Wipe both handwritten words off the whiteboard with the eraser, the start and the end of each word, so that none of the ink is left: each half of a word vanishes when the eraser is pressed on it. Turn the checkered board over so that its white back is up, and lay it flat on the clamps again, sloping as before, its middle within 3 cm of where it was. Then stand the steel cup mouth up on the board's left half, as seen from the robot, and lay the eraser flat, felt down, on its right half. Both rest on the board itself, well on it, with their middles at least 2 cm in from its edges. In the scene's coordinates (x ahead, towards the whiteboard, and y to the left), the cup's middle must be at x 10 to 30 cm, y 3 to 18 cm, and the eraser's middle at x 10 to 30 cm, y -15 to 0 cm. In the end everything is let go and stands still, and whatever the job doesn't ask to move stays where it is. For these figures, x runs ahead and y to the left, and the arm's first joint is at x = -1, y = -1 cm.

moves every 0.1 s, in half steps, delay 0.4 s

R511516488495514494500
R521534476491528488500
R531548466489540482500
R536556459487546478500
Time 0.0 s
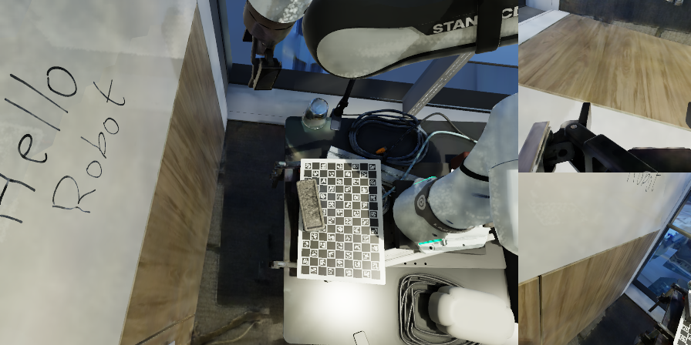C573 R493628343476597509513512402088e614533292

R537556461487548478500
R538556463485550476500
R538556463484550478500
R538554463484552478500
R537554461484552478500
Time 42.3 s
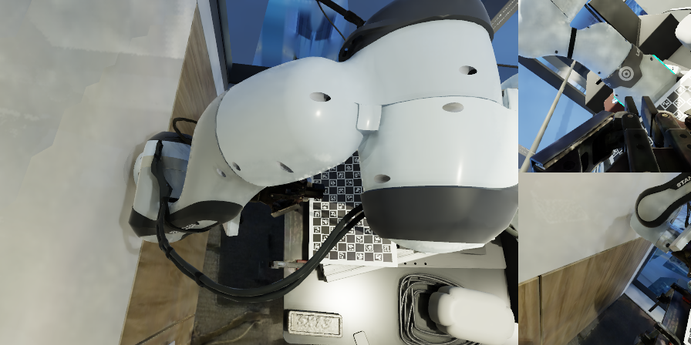C573 R529657290599509491487577438006e533564282

R505582506544512528505
R505580506544512528509
R505578506544512528505
R506570505541512529510
R506562505538512526505
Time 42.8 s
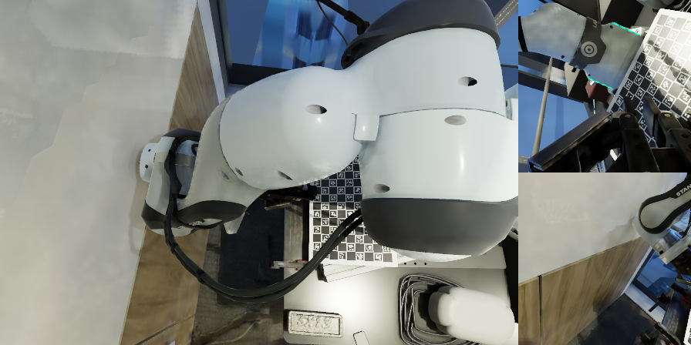C573 R528675293595529490469589465019e534564279

R506550502530510523500
R506530499520508517500
R506522499515506516504
R504520498514506515500
R504518498514506515500
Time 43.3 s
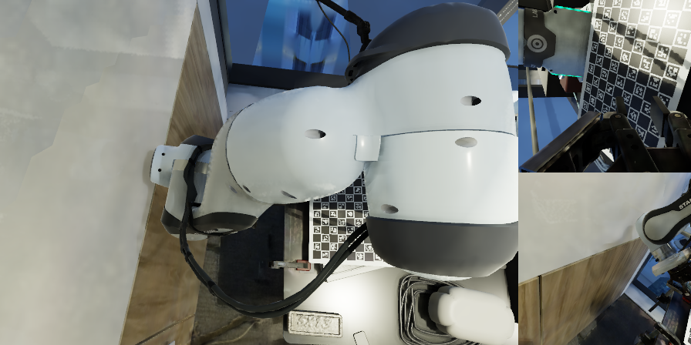C573 R528687294590542493457590488029e534563277

R505516496512506514500
R507516498510506513500
R506516499510504513500
R506516499510504513500
R505510496506504512500
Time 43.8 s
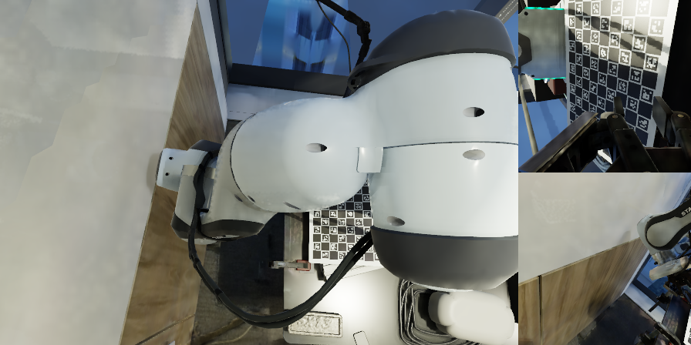C573 R527692295588548496452588499033e535563275

R505504496503502510500
R504498495500502507500
R504496495500502507500
R504496495500502507500
R504496495500502507500
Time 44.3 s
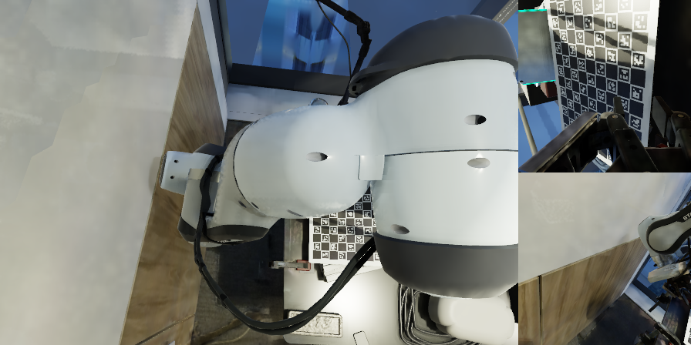C573 R528695296586551498449586504033e535563273

R504496495498502506500
R504496495
R502496497
hold
hold
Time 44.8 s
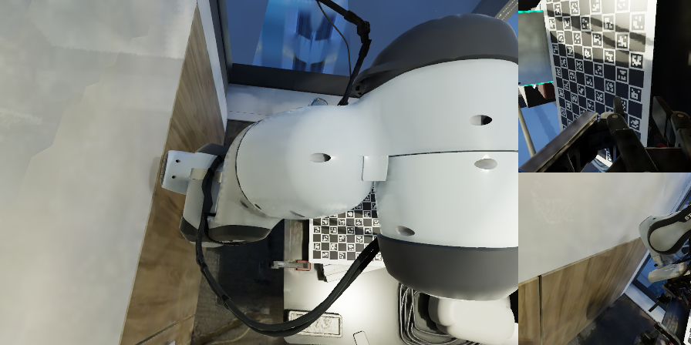C573 R528695295585553497447585505033e536562273

hold
R499504502
hold
hold
hold
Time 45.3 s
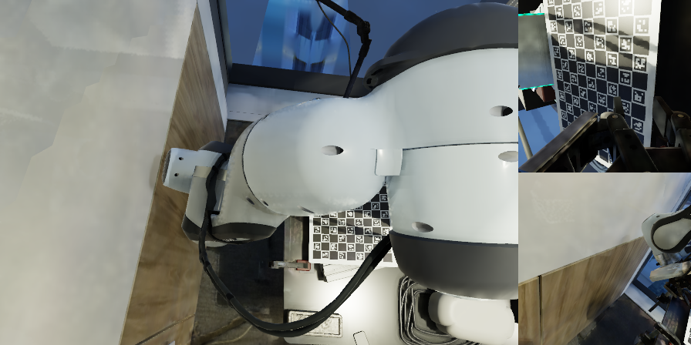C573 R528694295584554496446584505033e536562273

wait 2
R499522502499500494500
R497540500498500489500
R496556502496498485500
R492566501496498482500
R496560499496498479500
R500546500494500478500
R508524499493500480500
R512508497494502481500
R516496495493502482500
R519492492493502482500
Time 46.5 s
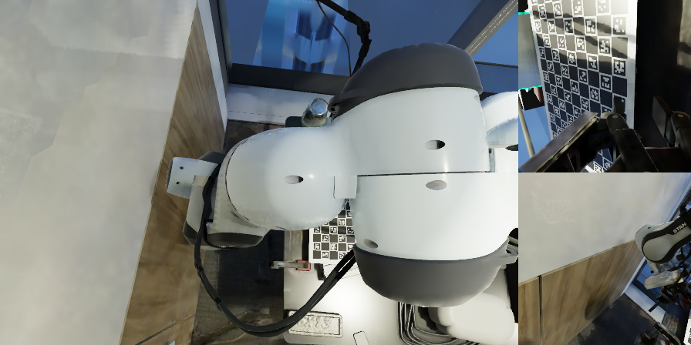C573 R530705295588547497453588505033e531571271

R522490491493502482500
R523492493495502484500
R525494494495502484500
R524494495495502484500
R521494496494502485500
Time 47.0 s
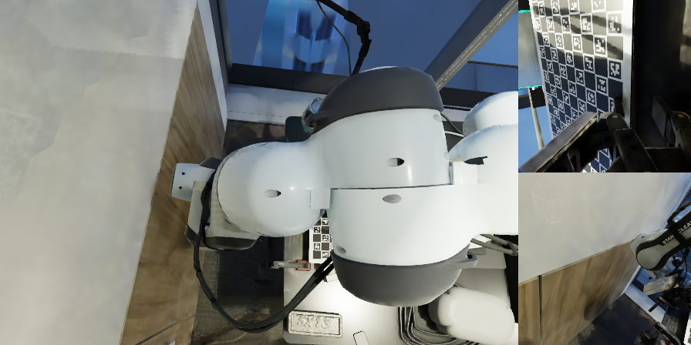C573 R533705295591540497460591505033e528576271

R521494496494502485500
R521494496495502486500
R521494496495502486500
R518496496494500488500
R514496495494500491500
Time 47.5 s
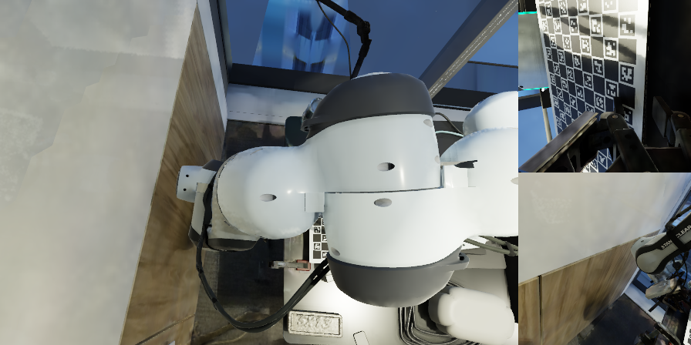C573 R536705295593536496464593505033e527577271

R511498496494500491500
R510498497496500492500
R510498497496500492500
R510498497496500492500
R507498498496500492500
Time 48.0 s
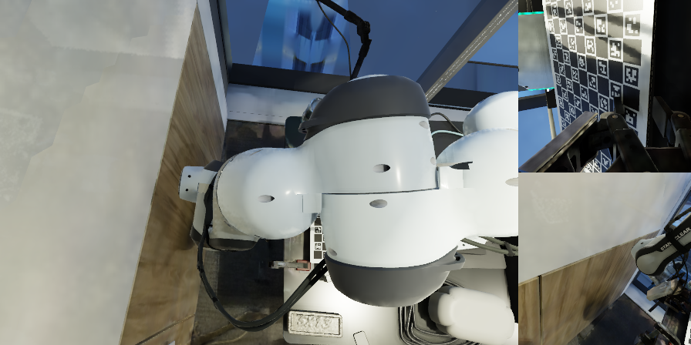C573 R538705295594533496467594504033e526578271

hold
hold
R498500503
R498502503
R498502503
R498502503
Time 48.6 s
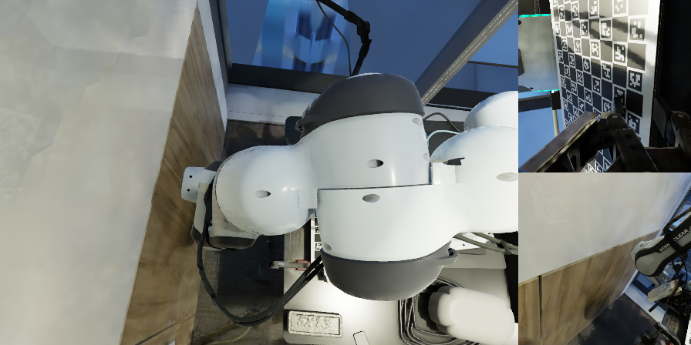C573 R539704294595530494471596502033e526579272

hold
hold
hold
hold
R496494502500500497494
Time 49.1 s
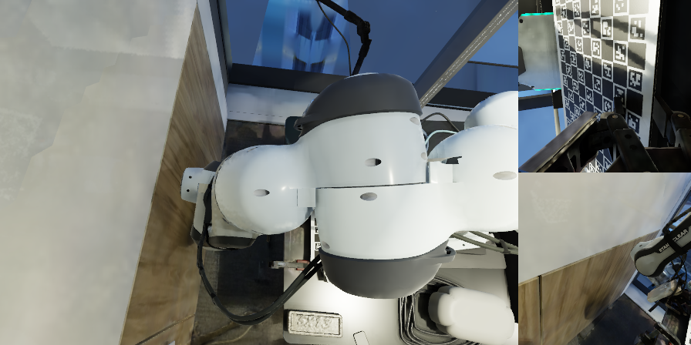C573 R539704294596529495471596502033e525580272

R496484502500500493494
R497476500500500487490
R497472500501500486495
R497464500499500484490
R498460499499502482494
R498456499499502482489
R498466499499502484493
R500464500498502483489
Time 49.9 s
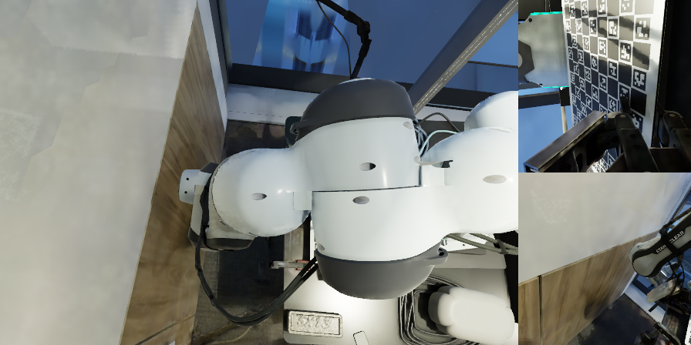C573 R539702294597523496477597502021e525582272

R500470500498502486493
R500478500498500489492
R501492498498500496495
hold
hold
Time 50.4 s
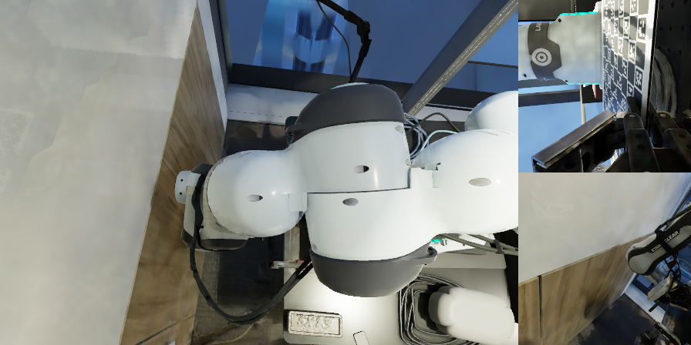C573 R539694294599512495488599502006e524584272

hold
hold
hold
hold
hold
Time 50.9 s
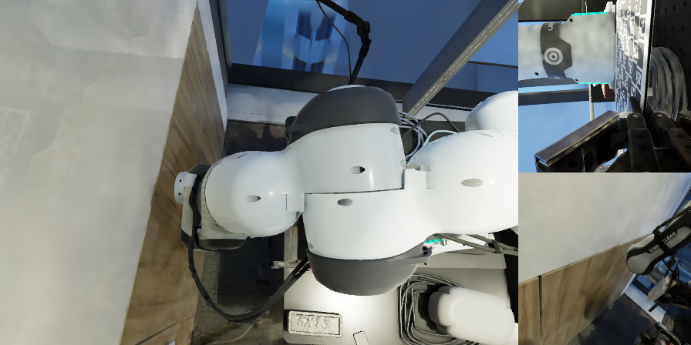C573 R539693294599509495491600501004e523585273

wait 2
R497484498
R491470496
R484456488500502500497
R479442482
R472430471501502496497
R469422461502504491497
R467420455503504490497
R466422449504504488497
R477436457506504489497
R485452466507504490497
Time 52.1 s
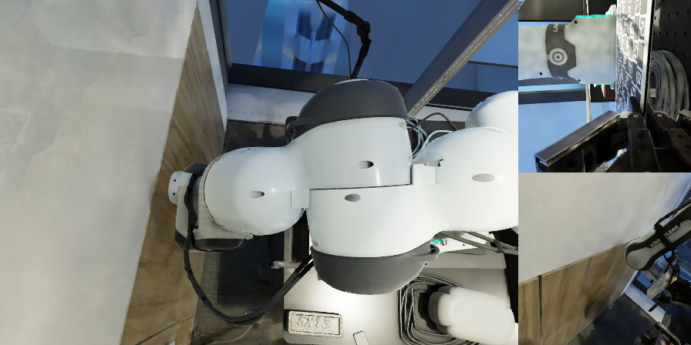C573 R535688291599510495490599498004e524582273

R495464476509506492497
R500468480509506492497
R500470483508506493497
R500470483508506493497
R498476486506504495497
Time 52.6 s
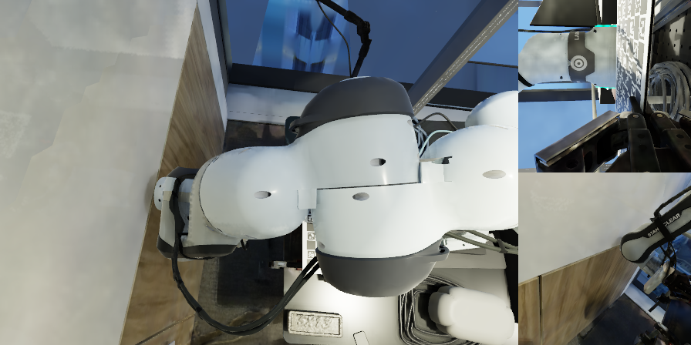C573 R531683288600508496492600497004e525581272

R497482490504502498497
R498490496
R498494499
hold
hold
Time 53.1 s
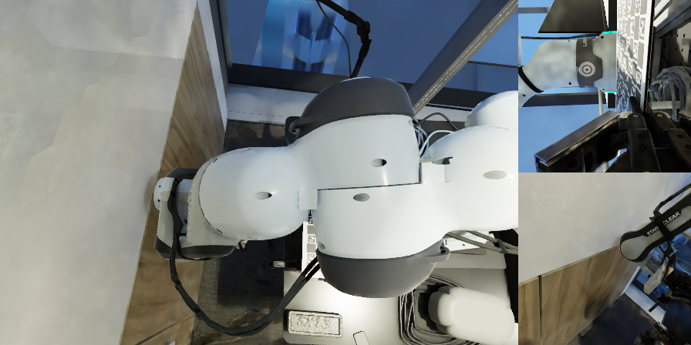C573 R531680286600505494495600500004e525581272

hold
hold
hold
hold
hold
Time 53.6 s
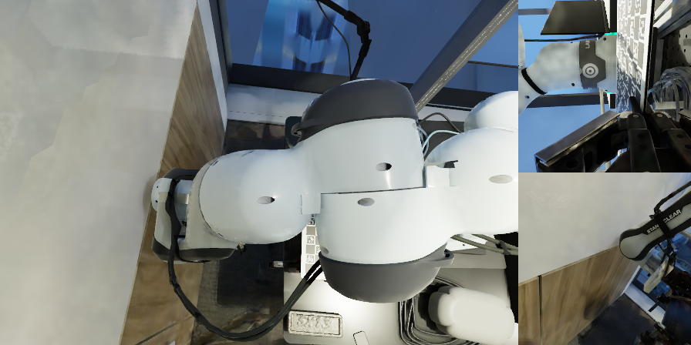C573 R531679285600505494495600501004e526580272

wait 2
R503492502493500500497
R502480504484500501497
R502456507466500502497
R503434512452498504497
R502410517436496505497
R505396524428494506497
R505396524421494508497
R507402523418494508497
R508416519417492507497
R510426517417492507497
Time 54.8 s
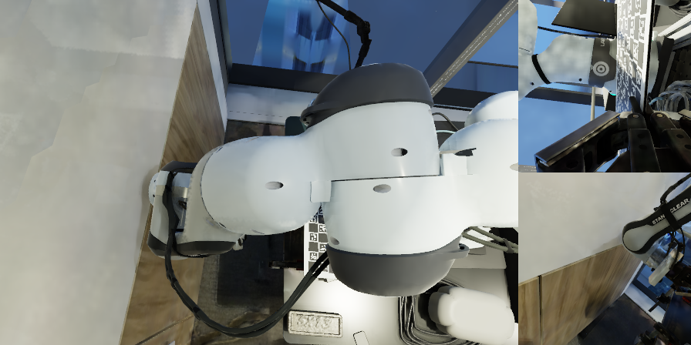C573 R531669286600504492494596473004e528574274

R509442514418490506497
R508452513420490507497
R505460514420490507497
R505464514420490507497
R504470515417490507497
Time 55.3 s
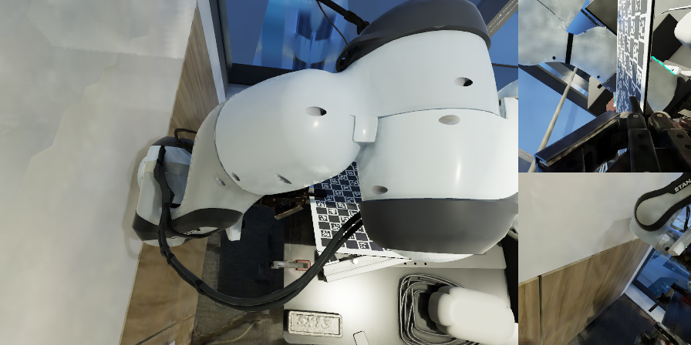C573 R531653288599504491490570430004e534564281

R504476515417490507497
R502484514418490508497
R502490514420490507497
R502496514420490507497
R502502514420490507497
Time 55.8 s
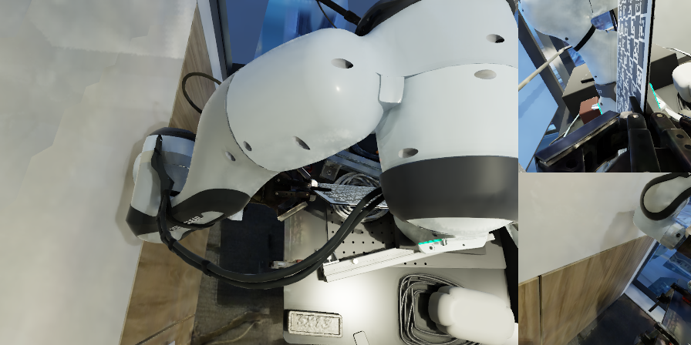C573 R531648288600505491490526404004e536560286

R502510514420490507497
R502518514420490507497
R500528513418492508497
R499538514418492508497
R496554512418490508497
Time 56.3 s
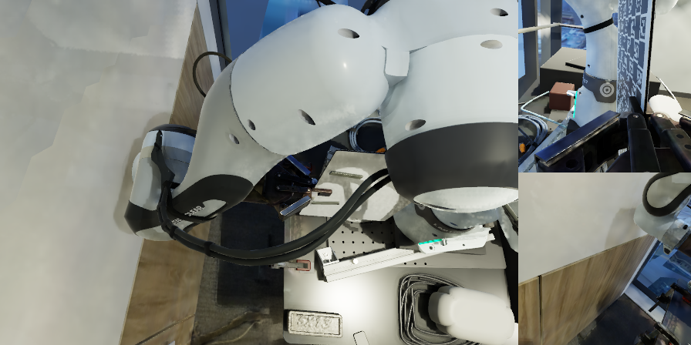C573 R532647288600505492493476403004e537559290

R496564512418490508497
R495578506418488508497
R495588504417488507497
R493600502417486507497
R491610498417484507497
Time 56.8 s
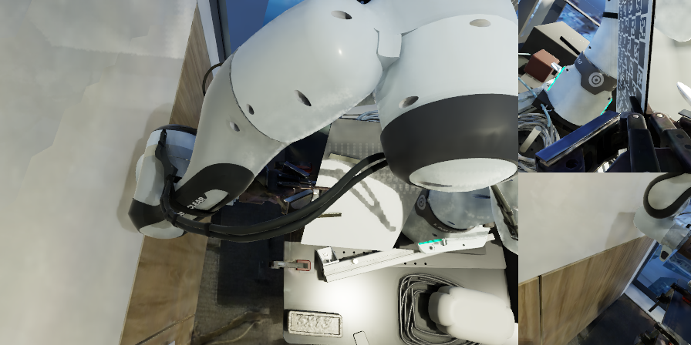C573 R532652288600505492498428431004e536562294

R487618498420484507497
R484622495421484508497
R482620497437488507497
R483618500451490505497
R482608504468494503497
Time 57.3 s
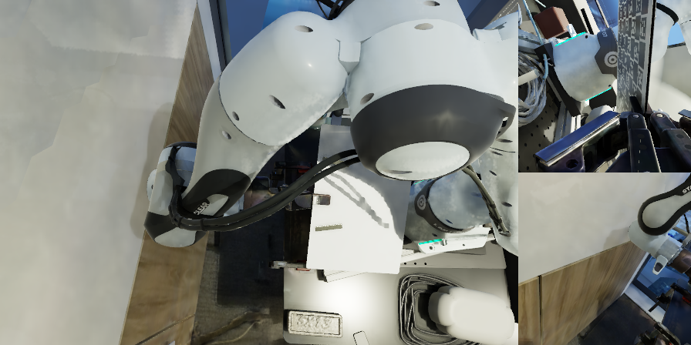C573 R534667287600505497504404474004e530570298

R481600506479496504497
R481586506488496503497
R481574506492498504497
R482560507492498504497
R482554507494498505497
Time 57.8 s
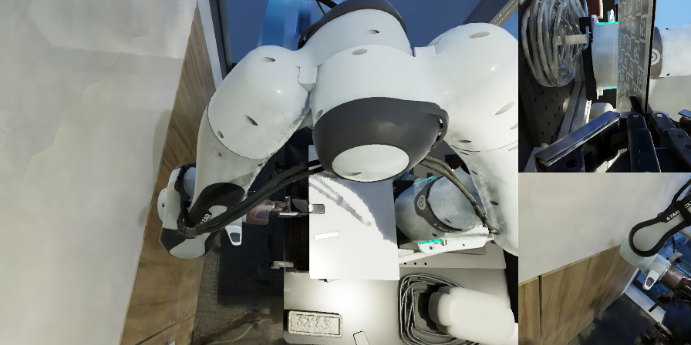C573 R534683286600506500506400496004e525579300

R484546508494496505497
R484540508494496505497
R487534508495496504497
R487528508495498504497
R488526506495498504497
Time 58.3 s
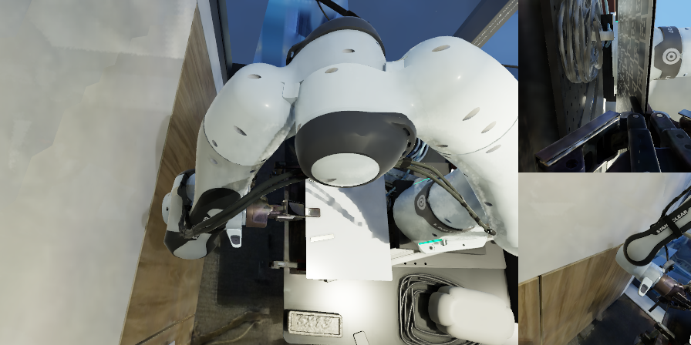C573 R533691286600506499506400497004e522587300

R490524507495496504497
R490522507495496504497
R490520507495498504497
R492518504
R493514502
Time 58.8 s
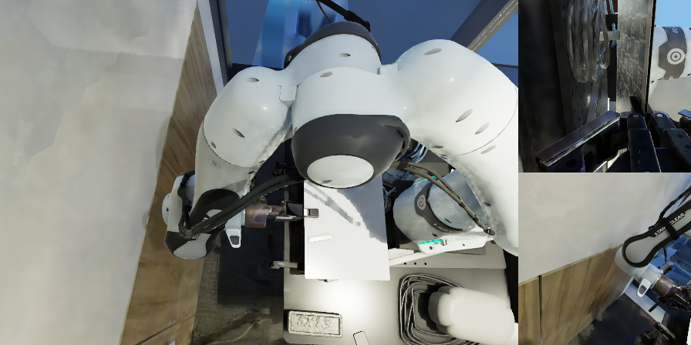C573 R533692286600506500506400498004e522589301

R496510499
R497506498
R497504498
R497504498
R498504499
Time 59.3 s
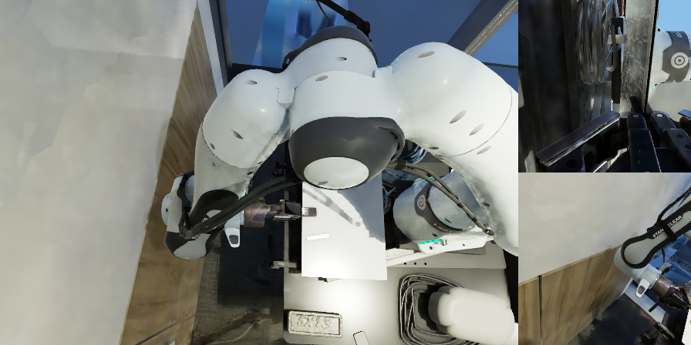C573 R532694287600506501506400500004e521590301

R498504499
R498504499
R498504499
R498504499
R498504499
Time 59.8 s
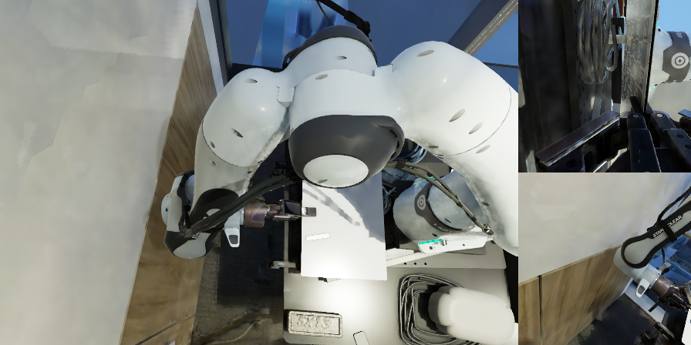C573 R532694287600506500506400500004e521590301

R498504499
R497510498500500503514
R497514498501500506500
R497516498501500506506
R507502500501498498500
R510494503501498496500
R513494502501498496504
R513498502501498498514
R515500504502498501513
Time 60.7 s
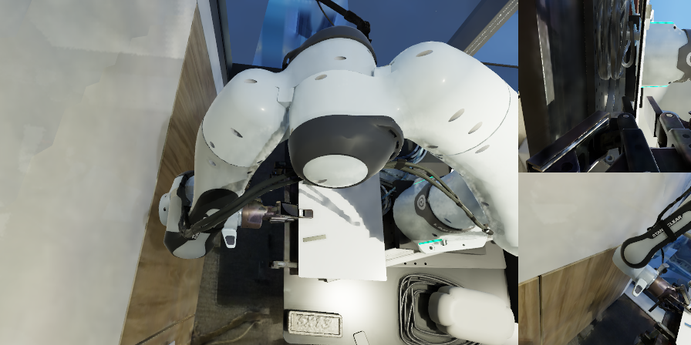C573 R530699286599513499513401500011e521590301

R518494506501498498507
R521492506501498498508
R524494505503498500509
R525494507503498500507
R525486507
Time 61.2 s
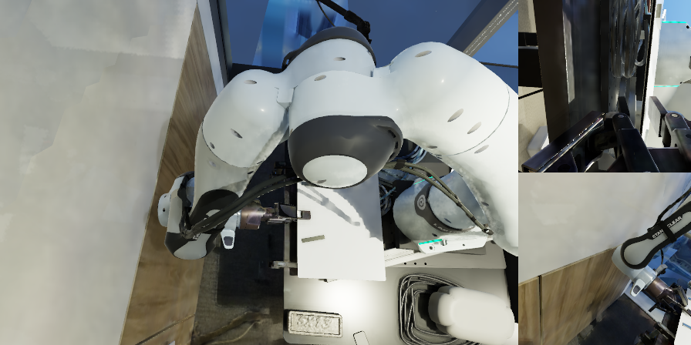C573 R529703286598518500518402501025e521590301

R525486507
R525486507
R525486507
R525486507
R525486507
R521486506
R515488504
R508490503
